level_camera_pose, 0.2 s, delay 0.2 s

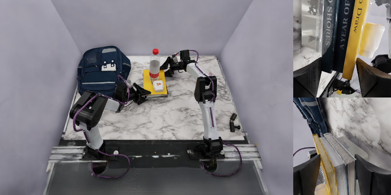R 108 786 668, -88 42 24, 41 91 -9, 64. L 6 772 456, 78 34 52, 26 -94 23, 61. Camera 853, 0 87 49, 100 0 0
R527696417412542524541591491064 L501693364578534552526406523061

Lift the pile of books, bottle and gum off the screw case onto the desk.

R527689418411538525539592497023 L502686364580530552525404515021
